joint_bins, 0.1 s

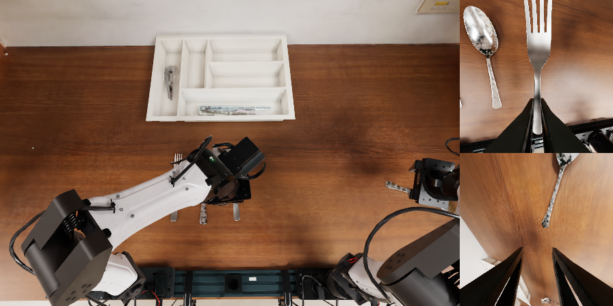R joints -49 81 55 -48 -18 54, 233 -433 109, 39 1 -92, -91 18 -39, 43. L joints -51 91 60 -45 1 -55, 208 2 80, 13 -18 -97, 8 -98 19, 12. Camera -5 10 813, 40 0 -91, 0 -100 0

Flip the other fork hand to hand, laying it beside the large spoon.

126 140 138 125 137 132 120 125 132 131 125 124 128 0
